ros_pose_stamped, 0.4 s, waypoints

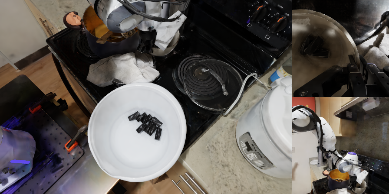R 598 -89 63, 19 2 -98, -98 -11 -19, 7. Camera 187 -409 660, 35 29 -89, 65 -76 0
pose: {position: {x: 0.5984, y: -0.0889, z: 0.0629}, orientation: {x: -0.742, y: 0.664, z: -0.062, w: 0.072}}
gripper: {position: 0.0073}

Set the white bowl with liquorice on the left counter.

pose: {position: {x: 0.5965, y: -0.0892, z: 0.0639}, orientation: {x: -0.741, y: 0.664, z: -0.062, w: 0.072}}
gripper: {position: 0.0000}
